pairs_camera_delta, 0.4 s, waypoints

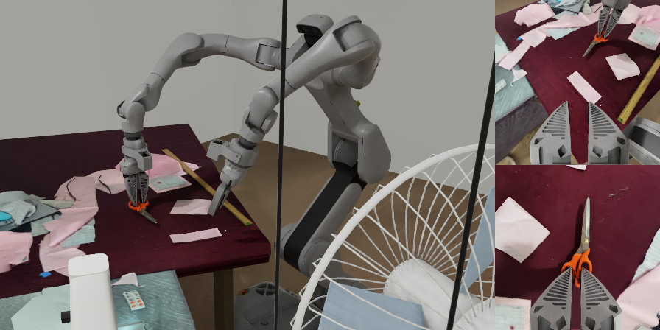R -393 131 1950, 0 94 34, -78 21 -59, 19. L -98 131 1680, -39 80 45, 35 -32 88, 46. Base. Camera 828, 0 -94 -34

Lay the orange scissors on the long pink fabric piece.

R: position x=-3 y=+2 z=+10 rotation rx=-0.1 ry=+2.9 rz=+0.9 grip=-12 | L: position x=+0 y=+0 z=+0 rotation rx=+0.0 ry=+0.0 rz=+0.0 grip=+2
